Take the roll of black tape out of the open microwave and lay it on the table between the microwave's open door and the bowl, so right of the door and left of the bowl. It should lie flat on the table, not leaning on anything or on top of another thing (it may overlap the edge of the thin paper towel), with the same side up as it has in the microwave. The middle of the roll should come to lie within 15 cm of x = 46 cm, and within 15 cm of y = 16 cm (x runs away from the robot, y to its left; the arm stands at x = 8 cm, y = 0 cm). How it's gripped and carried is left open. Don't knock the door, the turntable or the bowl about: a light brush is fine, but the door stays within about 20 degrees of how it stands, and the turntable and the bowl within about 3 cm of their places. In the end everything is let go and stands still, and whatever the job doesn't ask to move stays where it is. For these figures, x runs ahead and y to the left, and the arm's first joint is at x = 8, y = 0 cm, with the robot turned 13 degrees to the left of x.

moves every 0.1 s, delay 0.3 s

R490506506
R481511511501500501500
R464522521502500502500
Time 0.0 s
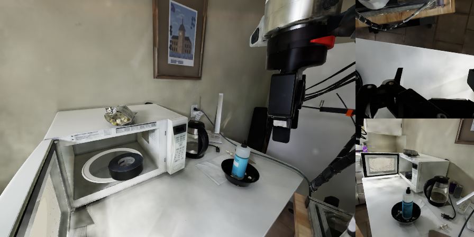C517 R548529305511599491428501431089e654459274

R451530530503500502500
R439538538505500502500
R431543543507500503500
R425543545508500504500
R422542545509500506500
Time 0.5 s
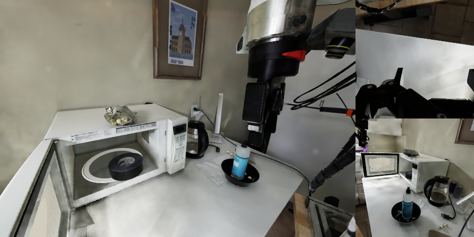C517 R537536311506600494427500432089e645455278

R420540544510501507500
R419540543511502508500
R419540542512502510500
R418541542513502511500
R417542542513503513500
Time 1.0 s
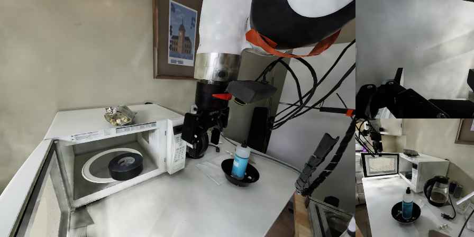C517 R514551326497600506427502432089e625448288

R417543541513503514500
R416543541514503515500
R414544542514503516500
R413544543515503518500
R412545545516503519500
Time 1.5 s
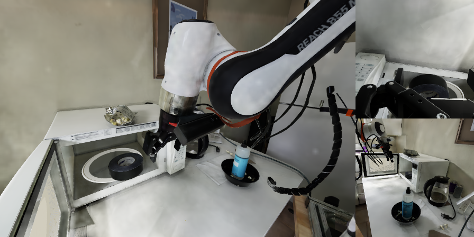C517 R485567344480594529426505433089e599451307

R415544542516503518500
R418542539516503518500
R425535534516502516500
R432529532516502515500
R442521529514502513500
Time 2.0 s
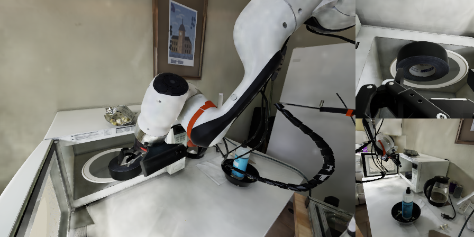C517 R462581357464581546423503436089e579462323

R450516525512502512500
R460510520510502509500
R469506517508501507500
R477502512505501505500
R484499509504501504500
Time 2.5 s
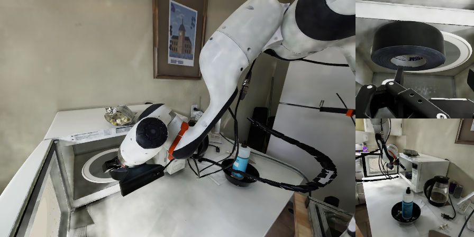C517 R444592366454566559422501438089e563476326

R489497507503501503500
R491496506503500502500
R492496505503500502500
R493496505503500502500
R494498503
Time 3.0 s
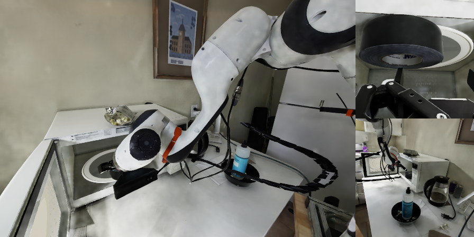C517 R439594369452562561421500438089e559481327

R496499502
R498500501
hold
hold
hold
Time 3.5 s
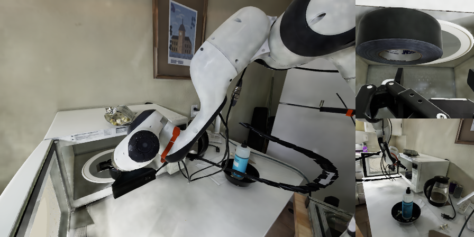C517 R437593370451560563421500438089e558482326

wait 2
R495506506
R489512512
R482520520
R477527526
R475530527
R474530526
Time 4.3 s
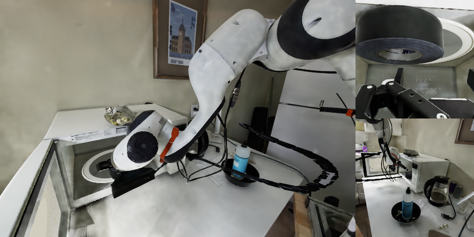C517 R436594372451559564421500439089e557484327

R477525520498498498500
R480521515498497498500
R485515509498497499500
R489511505497498499500
R492507502497498499500
